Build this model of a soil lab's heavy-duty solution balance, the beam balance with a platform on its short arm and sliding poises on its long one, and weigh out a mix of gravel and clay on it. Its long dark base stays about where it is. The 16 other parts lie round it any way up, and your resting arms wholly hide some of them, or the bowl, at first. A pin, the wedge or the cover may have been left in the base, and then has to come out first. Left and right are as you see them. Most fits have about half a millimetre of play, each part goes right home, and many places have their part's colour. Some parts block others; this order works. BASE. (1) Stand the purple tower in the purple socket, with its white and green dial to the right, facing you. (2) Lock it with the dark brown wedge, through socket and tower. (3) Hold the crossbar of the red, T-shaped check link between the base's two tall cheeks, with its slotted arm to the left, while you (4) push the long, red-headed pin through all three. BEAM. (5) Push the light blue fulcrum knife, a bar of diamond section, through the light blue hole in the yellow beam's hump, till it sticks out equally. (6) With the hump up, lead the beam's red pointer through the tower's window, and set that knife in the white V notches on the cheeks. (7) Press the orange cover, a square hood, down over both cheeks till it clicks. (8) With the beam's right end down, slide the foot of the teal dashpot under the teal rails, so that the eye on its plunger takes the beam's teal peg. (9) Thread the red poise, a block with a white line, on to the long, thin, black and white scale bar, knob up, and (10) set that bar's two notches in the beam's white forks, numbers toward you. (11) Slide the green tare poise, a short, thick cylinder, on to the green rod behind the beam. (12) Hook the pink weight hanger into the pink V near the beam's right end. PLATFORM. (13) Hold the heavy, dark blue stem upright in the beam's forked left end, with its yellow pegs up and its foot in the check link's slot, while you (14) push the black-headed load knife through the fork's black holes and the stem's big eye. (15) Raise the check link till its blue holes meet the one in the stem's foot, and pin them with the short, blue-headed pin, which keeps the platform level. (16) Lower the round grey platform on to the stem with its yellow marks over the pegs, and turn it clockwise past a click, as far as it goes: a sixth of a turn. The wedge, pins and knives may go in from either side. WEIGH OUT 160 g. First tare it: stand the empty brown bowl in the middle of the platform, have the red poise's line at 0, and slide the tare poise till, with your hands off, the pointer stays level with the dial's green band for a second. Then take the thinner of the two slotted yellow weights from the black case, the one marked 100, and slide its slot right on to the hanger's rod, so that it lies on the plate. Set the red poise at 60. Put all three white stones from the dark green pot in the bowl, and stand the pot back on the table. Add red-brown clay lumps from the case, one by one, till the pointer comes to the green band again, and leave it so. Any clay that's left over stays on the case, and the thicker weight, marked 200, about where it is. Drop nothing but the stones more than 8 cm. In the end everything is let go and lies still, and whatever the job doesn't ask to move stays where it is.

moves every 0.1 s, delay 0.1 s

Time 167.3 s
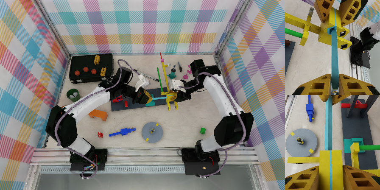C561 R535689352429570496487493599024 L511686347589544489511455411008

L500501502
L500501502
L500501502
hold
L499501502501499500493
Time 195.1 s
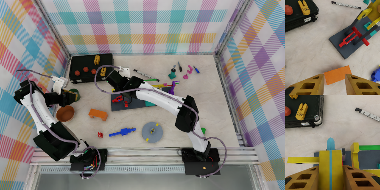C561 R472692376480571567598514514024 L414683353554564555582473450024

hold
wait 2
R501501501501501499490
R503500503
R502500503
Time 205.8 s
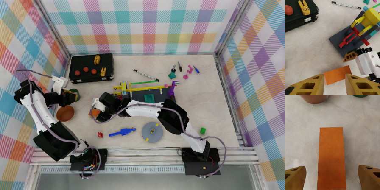C561 R436724346431570518525500597063 L414683353554564555582473450024

R502502501
R502502501
R502502501
R502502501
R502502501
R502501500
R497507502
R491512503
R492512502
R493513502
R493509501
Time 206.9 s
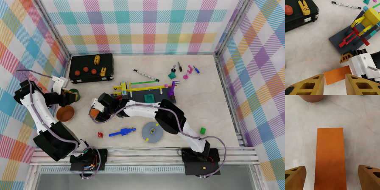C561 R434728347431571517525500597063 L414683353554564555582473450024

R490506502
R491505502
R492505501
R493505500
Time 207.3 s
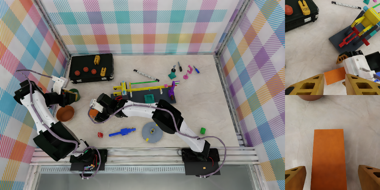C561 R431730348432571517525500597063 L414683353554564555582473450024

R493505500
R493506499
R494505499
R496503498
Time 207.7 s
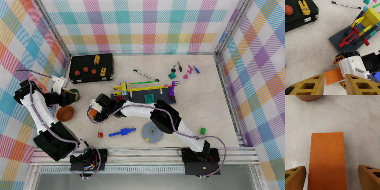C561 R429732349431571517525500597063 L414683353554564555582473450024

R498501497
R499499497
R499499497
R499499498
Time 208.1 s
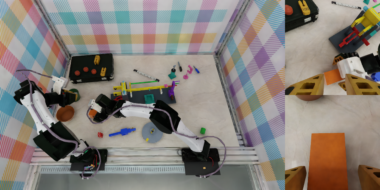C561 R429733348431571517524500597063 L414683353554564555582473450024

hold
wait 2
R501500502
hold
R501500501500501500460
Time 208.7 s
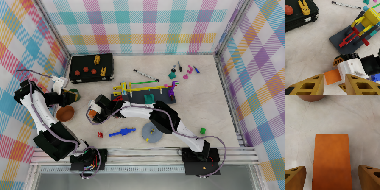C561 R428733348431571517524500597063 L414683353554564555582473450024

R501500501500501500460
R501500501500501500460
R501500500500500500460
R500500500500500500460
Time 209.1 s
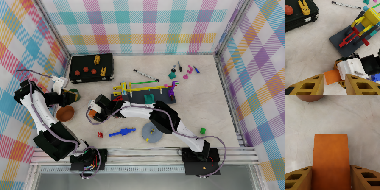C561 R428733348431571518525500597041 L414683353554564555582473450024

R500500500500500500460
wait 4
R501497500
R501494500
R501488500
R501482499
R505465502500503500490
R508449505500505501490
R517431512501512502490
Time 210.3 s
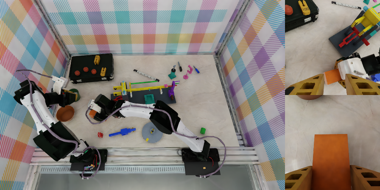C561 R429732348434573518526500597041 L414683353554564555582473450024

R525413518502519504490
R520420517503516506490
R521419519503517506490
R524427519502519505490
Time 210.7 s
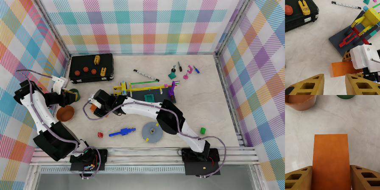C561 R434717351437573526538500592041 L414683353554564555582473450024

R530432520501521502490
R534430520501522502490
R536425522501523503490
R539424522501524503490
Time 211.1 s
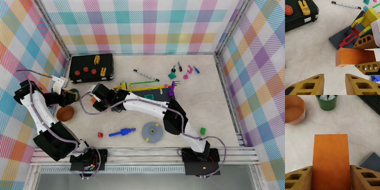C561 R439702355443573538556500583041 L414683353554564555582473450024

R533440518501518502490
R537449519501520501490
R542458519500523500490
R546465523500527499490
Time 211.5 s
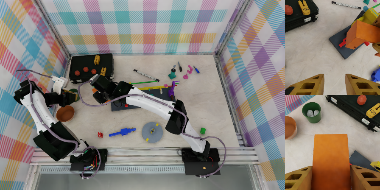C561 R444688360448571547568501573041 L414683353554564555582473450024

R548474527501529500490
R549489529500531498490
R550499528499531497490
R549497528500531498490
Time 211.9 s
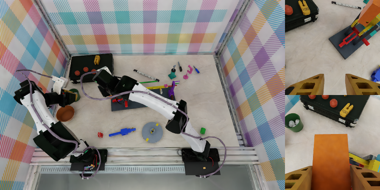C561 R454681366461571559584501554041 L414683353554564555582473450024

R545497527501530499490
R535498521501523499490
R531504519501520498490
R528509516500518496490
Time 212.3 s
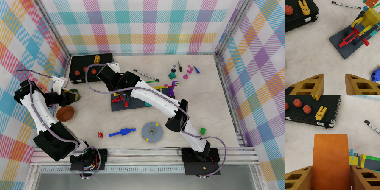C561 R464679372475571567595503532041 L414683353554564555582473450024

R527510515500517496490
R522511513501513496490
R519511510501510496490
R516510507501507496490
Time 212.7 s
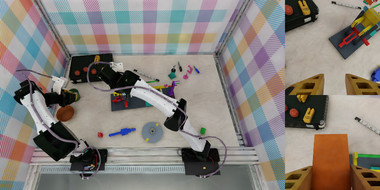C561 R468682375484571568598502520041 L414683353554564555582473450024

R513506507502505498490
R511502507503504499490
R510495507504503501490
R510493506503503501490
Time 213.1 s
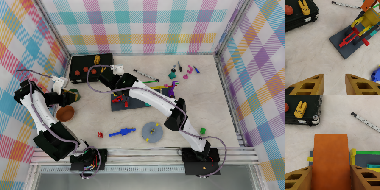C561 R469688375489572568598499518041 L414683353554564555582473450024

R510495505502503501490
R510497505502503501490
R510497505502502501490
R510497504
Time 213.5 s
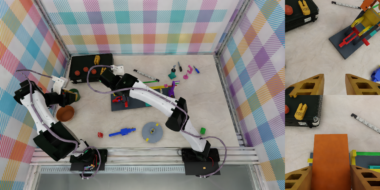C561 R469688376488571569599500517041 L414683353554564555582473450024

R510497504
R510497504
R510497504
R510496503
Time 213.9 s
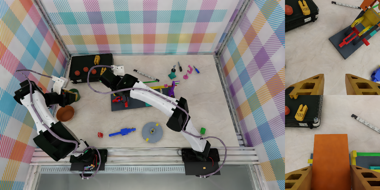C561 R469689376488571570599500517041 L414683353554564555582473450024

R508493502
R506488501
R504488500
R502490500
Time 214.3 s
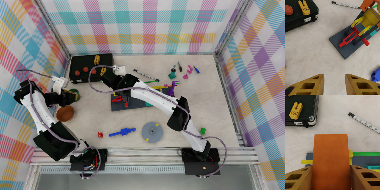C561 R471689377490571569599499515041 L414683353554564555582473450024

R501495500
hold
R499502501
R499502501
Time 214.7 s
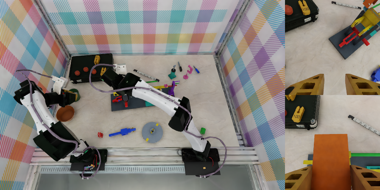C561 R472687377489571570599500515041 L414683353554564555582473450024

R499502501
R499502501
R500502501
R499502501
R500502501
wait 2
R500504501
R500506501
R500509501
R500510501
R500505501
hold
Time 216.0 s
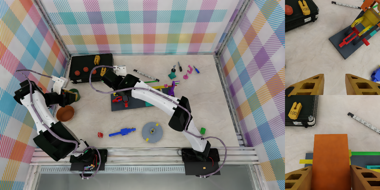C561 R472691377491572569599498515041 L414683353554564555582473450024

R499494500
R500494500
R500494499
R501495499
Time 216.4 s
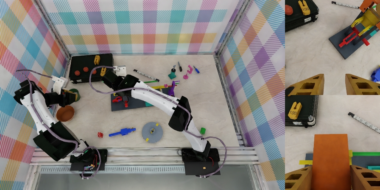C561 R472691377490571569599499515041 L414683353554564555582473450024

R501494499
R501494499
R500495500
R500498500
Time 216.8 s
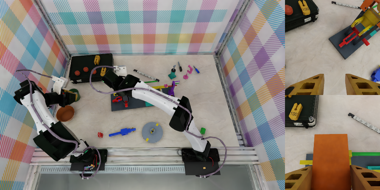C561 R472690377489571570599500515041 L414683353554564555582473450024

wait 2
R500501500
R499502500
R499504500
R500505499
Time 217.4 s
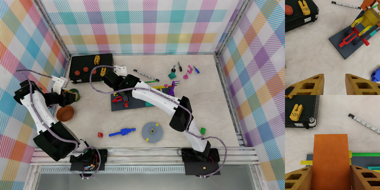C561 R472690377489571570599500515041 L414683353554564555582473450024

R500506499
R500505499
R499504500
R499504500
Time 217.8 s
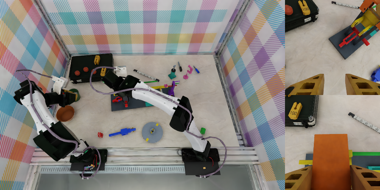C561 R472692377489571570599500515041 L414683353554564555582473450024

R499503499
R500502499
hold
hold
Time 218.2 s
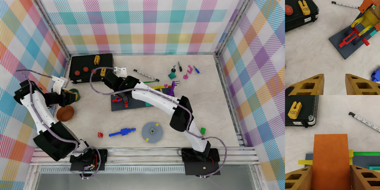C561 R472692377489571570599500515041 L414683353554564555582473450024

hold
hold
R500504499500501499490
R500506500
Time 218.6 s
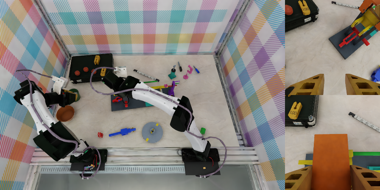C561 R472692377489571570599500515041 L414683353554564555582473450024

R500509500
R500512501
R500513500
R501511500
R501507500
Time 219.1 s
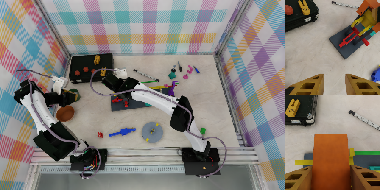C561 R472695377490571570599500515041 L414683353554564555582473450024

R501508500
R501512500
R501512500
R500512500
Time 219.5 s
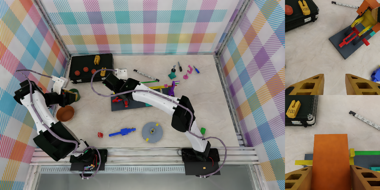C561 R472695377489570571599501515041 L414683353554564555582473450024

R500512499
R500512499498500497490
R500512500498500497490
R501512500498501498490
R500512500
R500512499
R500511499
R500511499
R501511500
R501511500
R501510500
R500510499
R500510499
R500509499
R501506499
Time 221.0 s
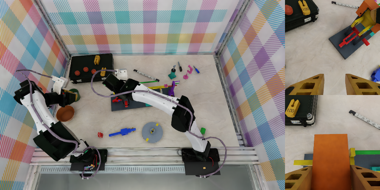C561 R472697377490570571599500514042 L414683353554564555582473450024

hold
hold
R500501499500499499517
R501501499500499499517
R501496494500499499515
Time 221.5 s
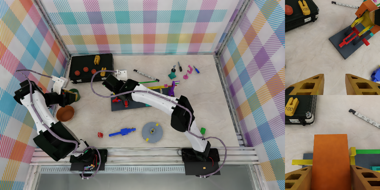C561 R472699377491571570599499514057 L414683353554564555582473450024

R500485490
R501469481
R502458471502499503500
R501456476503499504500
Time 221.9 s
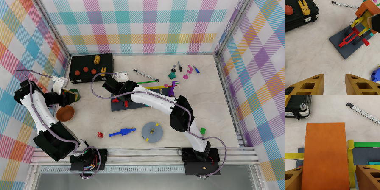C561 R474702374494573568599495514057 L414683353554564555582473450024

R501454485504499506500
R503454495505500507500
R503454499505501508500
R502453501506501508500
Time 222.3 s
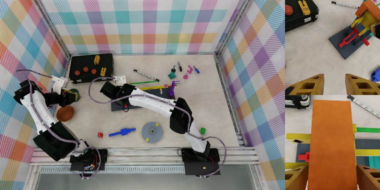C561 R473703369496575566599492515057 L414683353554564555582473450024

R501453501506500509500
R502459501506500508500
R502470500504500505500
R500485500502500502500
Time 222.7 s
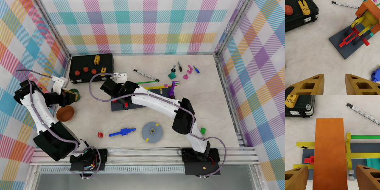C561 R474693369491572569599498514057 L414683353554564555582473450024

hold
R499509499
R499510499
R498509499
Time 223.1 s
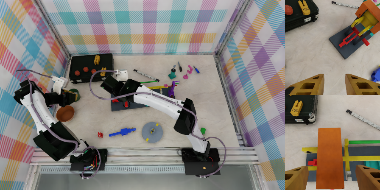C561 R474688370490570571599500514057 L414683353554564555582473450024

R498509499
R498509499
R498508499
R498508499
R498508500
R498507500
R499506500
R500503500
